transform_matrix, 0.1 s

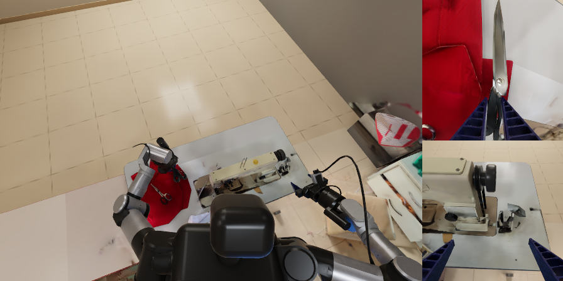R 344 -411 258, 74 33 -58, 41 -91 0, 103. L 452 270 125, 14 -7 -99, 71 -68 15, 21. Camera 1 51 1290, 48 -1 -88, 0 -100 1
right matrix: 0.533 0.405 0.743 0.344 0.236 -0.914 0.329 -0.411 0.813 0.000 -0.583 0.258; gripper: 0.103
left matrix: 0.685 0.714 0.145 0.452 0.726 -0.684 -0.069 0.270 0.050 0.152 -0.987 0.125; gripper: 0.021

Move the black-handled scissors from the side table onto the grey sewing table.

left matrix: 0.626 0.763 0.161 0.475 0.778 -0.623 -0.074 0.250 0.043 0.172 -0.984 0.121; gripper: 0.000
